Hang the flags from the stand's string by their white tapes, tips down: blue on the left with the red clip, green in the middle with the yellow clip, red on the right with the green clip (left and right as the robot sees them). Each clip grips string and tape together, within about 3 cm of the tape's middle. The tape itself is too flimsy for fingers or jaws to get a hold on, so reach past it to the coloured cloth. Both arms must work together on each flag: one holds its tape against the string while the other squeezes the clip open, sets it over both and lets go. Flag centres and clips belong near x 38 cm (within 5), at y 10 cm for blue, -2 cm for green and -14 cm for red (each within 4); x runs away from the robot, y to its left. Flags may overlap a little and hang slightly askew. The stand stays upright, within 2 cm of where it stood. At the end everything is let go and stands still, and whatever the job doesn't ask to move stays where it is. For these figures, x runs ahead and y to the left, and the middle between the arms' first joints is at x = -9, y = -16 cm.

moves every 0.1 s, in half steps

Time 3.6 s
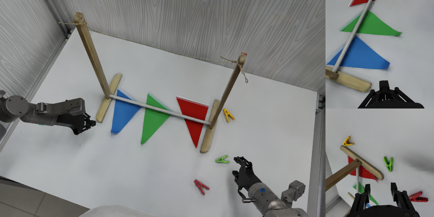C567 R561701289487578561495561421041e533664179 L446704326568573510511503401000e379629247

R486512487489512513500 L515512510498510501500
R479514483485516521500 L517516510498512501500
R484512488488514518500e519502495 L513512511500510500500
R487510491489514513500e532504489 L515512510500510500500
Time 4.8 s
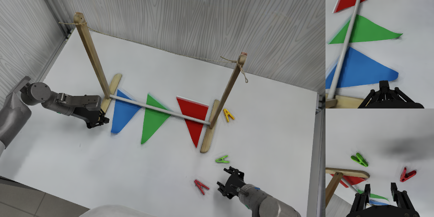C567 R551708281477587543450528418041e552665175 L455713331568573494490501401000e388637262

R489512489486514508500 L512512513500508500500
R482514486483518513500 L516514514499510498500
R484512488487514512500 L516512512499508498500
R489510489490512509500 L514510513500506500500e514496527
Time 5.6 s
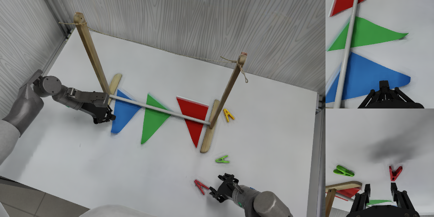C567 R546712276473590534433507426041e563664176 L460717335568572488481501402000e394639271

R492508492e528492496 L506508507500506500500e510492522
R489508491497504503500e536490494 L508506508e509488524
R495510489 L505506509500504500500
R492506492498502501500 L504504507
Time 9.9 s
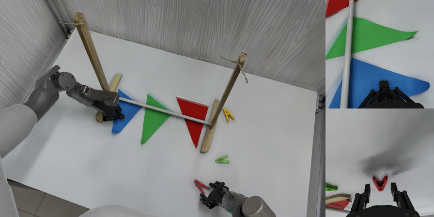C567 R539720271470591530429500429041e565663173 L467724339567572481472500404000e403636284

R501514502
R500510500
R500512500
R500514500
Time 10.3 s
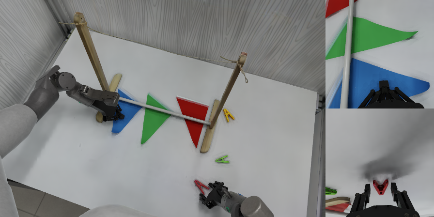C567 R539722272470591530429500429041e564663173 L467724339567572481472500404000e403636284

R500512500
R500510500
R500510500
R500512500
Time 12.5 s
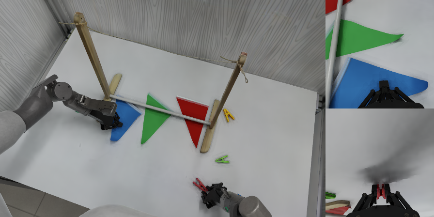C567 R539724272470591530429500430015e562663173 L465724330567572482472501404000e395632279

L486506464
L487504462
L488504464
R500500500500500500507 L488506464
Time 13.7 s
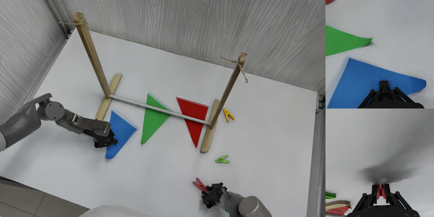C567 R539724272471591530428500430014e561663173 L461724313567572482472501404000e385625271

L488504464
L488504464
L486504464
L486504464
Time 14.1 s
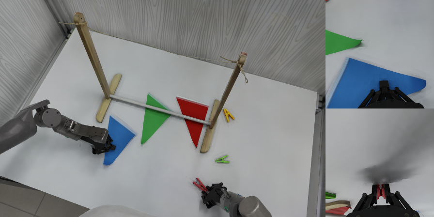C567 R539724272471591530428500430014e561663173 L460724309567572482472501404000e383622269

L488504464
L488504466
L488504464
L488504464
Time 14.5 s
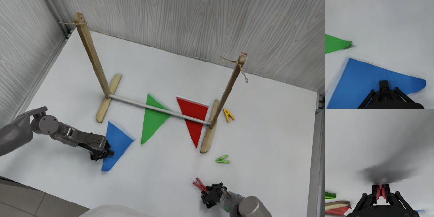C567 R539724272471591530428500430014e561663173 L459724302567572482472501404000e381619267

L488504464
R500494500 L488494472
R500488500 L490484480
R502488499 L501480502499506498525
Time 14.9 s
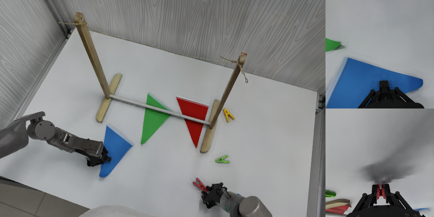C567 R539723272470591530429500430014e562663173 L457723297566572480471500404002e380616266

R502490501 L511480518499510496525
R501492502 L516480529501512498520
R501492502 L517478531501512498505
R501494502 L516480527501510498500
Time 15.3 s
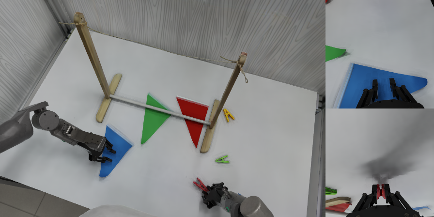C567 R539722272470591530428500430014e562663173 L460720301565571474463499407024e382619268

R500494500 L514482527501510496500e510524506
R500492500 L513482525499512496500e513526509
R500492500 L516480527499510496500
R501494502 L516480527501512498500
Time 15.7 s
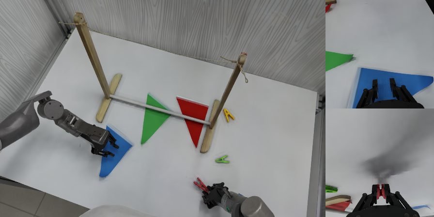C567 R539720272470591530428500430014e563663173 L462717305564570467455499411024e385623270

R499494502 L513482525501510498500
R499492502 L513482525501510498500
R498492501 L513480523499510498500
R501494502 L515480523501510496500
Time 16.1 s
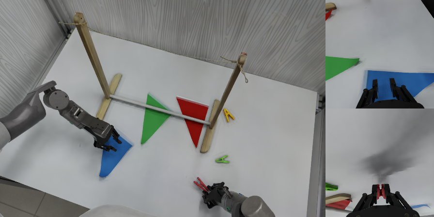C567 R539719272470591530428500430014e563663173 L465714308562569462448499414024e388626274

R500494500 L513482523501510496500
R501494502 L510486520499508498500
R500494500 L510486520499506498500
L506488515501506498500e510490520
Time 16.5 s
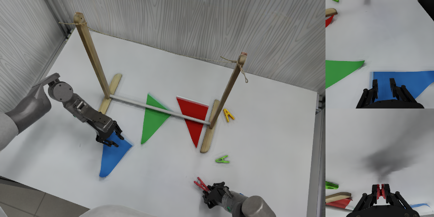C567 R539718272470591530428500430014e563663173 L466713311560568459444499417024e391628277

R500496500 L508488514e508484523
L504490513500504500500
R500498500 L504488513500506500500
R500498500 L507488510
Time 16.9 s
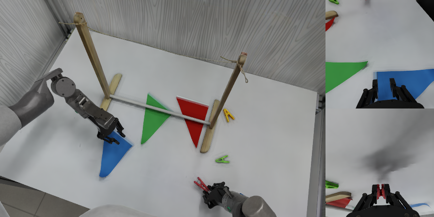C567 R539718272470591530428500430014e564663173 L468711313559568456441500419024e393627280

R501496502 L507490510501504498500
R499496502 L505492509499504498500e509488518
L505492509e510484520
R500498500 L501492512500504500500
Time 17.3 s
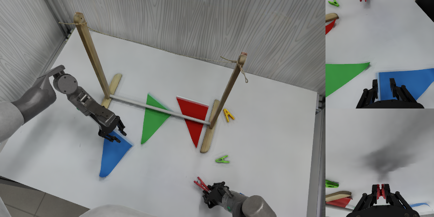C567 R539718272471591530428500430014e564663173 L468710314558568455439500421024e394625283

R500496500 L503490512501504498500
L507490509501504498500
L504490507499504498500
L507490509e512484520
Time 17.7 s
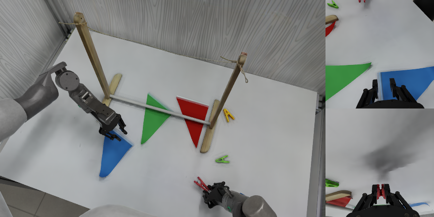C567 R539717272471591530428500430014e564663173 L469709315557567453436500423024e396625285

R500498500 L505490511499504498500e512480520
R500496500e511498501 L501492510
Re511498501 L505492509
L504494505
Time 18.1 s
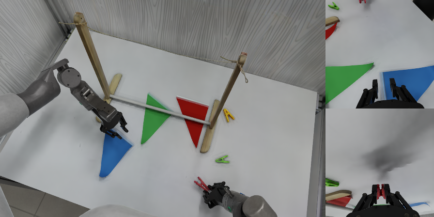C567 R539717272471591530429500430014e565663174 L470708317556567452435500424024e398624287

L501496502
L501496502
L501496502
L501496502
L500496500
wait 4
R496492509506496498500 L501510498
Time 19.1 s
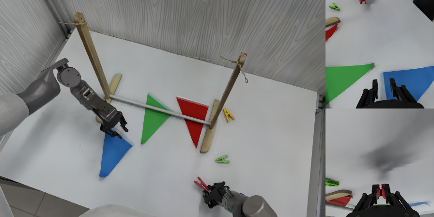C567 R539717272471591531429501430014e565663174 L470708317557567452435500424024e398624287

R493486519510492497500 L500522494
R492486517510492497500 L500526492
R493486519510492497500 L499528490500498500500
R491484521512490497500 L500530492500496500500e504496505
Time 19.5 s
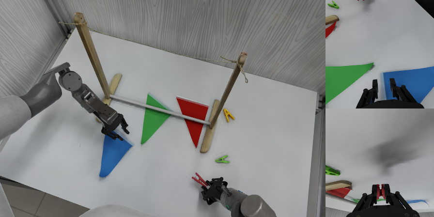C567 R537714276470589535433507426014e566663174 L471712316558566453436501423024e399625287

R493484519510492497500 L497528490e507494509
R495484518510492497500 L498526492499498502500
R493484521512492497500 L502528493
R493486519510492497500 L502526491500496500500
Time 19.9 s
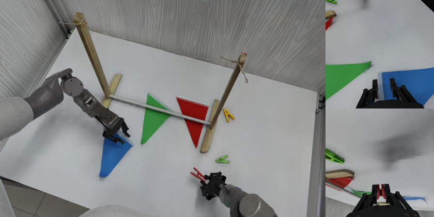C567 R536710280470587540437514423014e567663175 L471717314559566454437501422024e400625288

R490486517510492497500 L498528492
R491482521512490497500 L496528495
R492484517510492497500 L499526496e513502511
R495486518510492497500 L499520496e511498511
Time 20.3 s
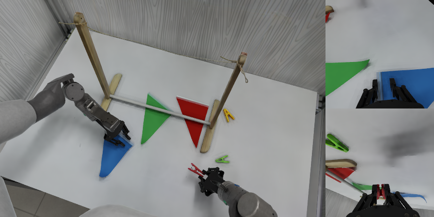C567 R534707283469584544442520421014e567664177 L471722313559566454438501421024e401626289

R493486521510492497500 L498518499
R491484521512492497500 L498512501
R491484521512490497500 L500506500
R491482519512490497500 L500504500500500500475
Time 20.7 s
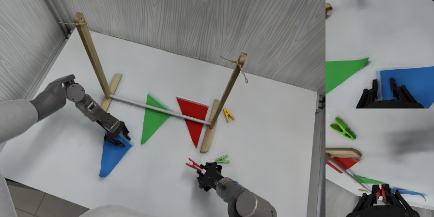C567 R533704288468581549448528419014e568664178 L471723314559567454438501422020e402626289

R493482521512492497500 L499506498500500500475
R491482519512492497500 L499506498500500500486
R492480517512490497500 L499506498500500500492e507492509
R492480517512490497500 L500504500500500500492e507488510
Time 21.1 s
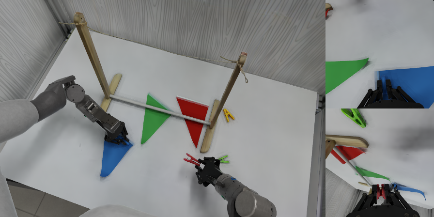C567 R531700291466578553454535419014e569664179 L471724313560566454438501421008e403626290

R492480517511492495500e495504505 L496502501501500502492
R492480517511492495500e493504504 L496502501
R490478515512492497500 L498502501
R488464524519486493500 L498486501503500497492
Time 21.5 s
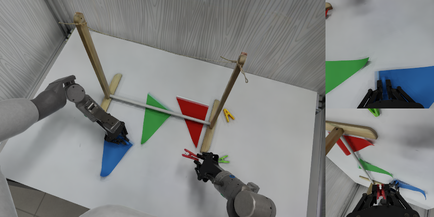C567 R529696295465574558460544420014e569664181 L471723314559566455438501421008e402625290

R482450532526480489500 L498468501507500494492
R481444536532480487500 L501456504508500492492
R481444536532480487500 L505454505510500491492
R480444533530480488500 L506448507513498486492
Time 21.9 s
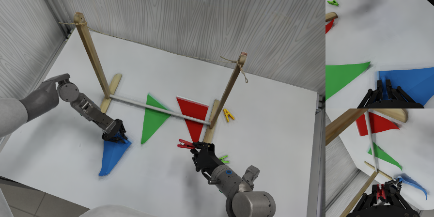C567 R526684302463564567476564427014e572664183 L471716314563566459439510422008e397620287

R482440532529480486500e508502521 L507442509516496483492
R483438528529480484500e508502521 L505440509520496482492
R482436526529480484500 L507440509520496482492
R482434526529480484500 L507442509520496482492
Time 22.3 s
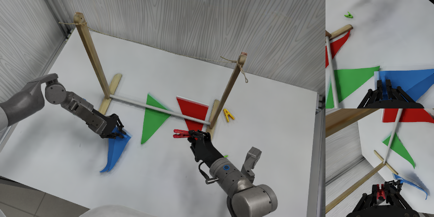C567 R522672308459553574494579439014e575664188 L471705316572563469443527422008e389615281

R482434526528480482500 L507444510520494482492
R482434526530480481500 L507444510518494483492
R484434523530482481500 L507446510518494483492
R485434521528482480500 L507448510520492484492
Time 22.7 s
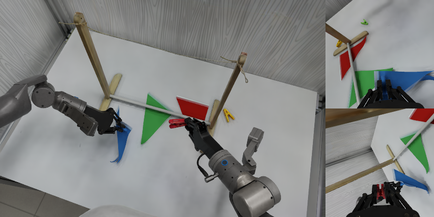C567 R518659313455544578512589457014e580663194 L472695318580557481451544425008e384610275

R483432519528480480500 L507450509518492484492
R485432519527480478500e512496542 L507448509518492484492
R485432519527482478500e509496545 L507450510518492484492
R485430521528482480500 L507450509518492484492
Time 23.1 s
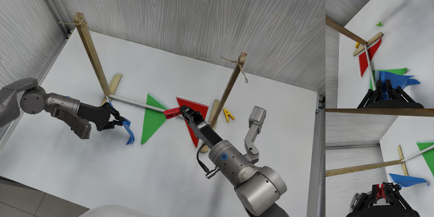C567 R515645316450536579531593478014e583662203 L473685321586550494460559430008e379606269

R485432519528480480500 L507452509519492486492
R485436519525480478500 L507452510519490486492
R485436519525480476500 L507452510521490486492
R486436518525480476500 L507452510519490486492
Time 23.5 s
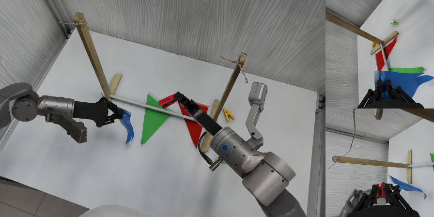C567 R511632319443530577546589500014e587658214 L474676324590542507471572437008e377602263

R486438518525482476500 L507452510520490488492
R487440520525480476500 L507452510520490488492
R485440521525478476500 L507452510520488488492
R486444523523480477500e507470560 L505454511520488488492
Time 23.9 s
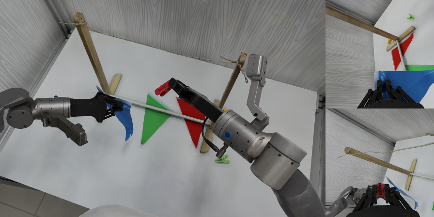C567 R508622322437527573557580520014e591653224 L475667326592534518480582446008e375600259

R484446523523480477500e502468560 L507454509520488488492
R484446525523478479500 L507454510520488490492
R486448525523478479500 L507452510520490490492
R486452525521478478500 L506450513520488490492
